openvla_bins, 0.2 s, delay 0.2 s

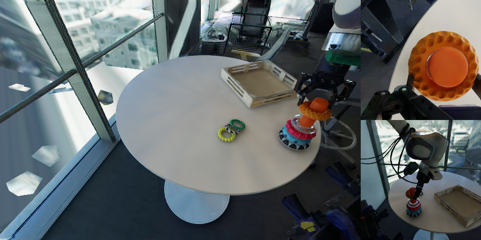R 436 -40 572, -11 90 43, -95 -23 22, 77. Camera 537, 0 -69 -72

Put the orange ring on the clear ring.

128 132 132 128 128 128 108
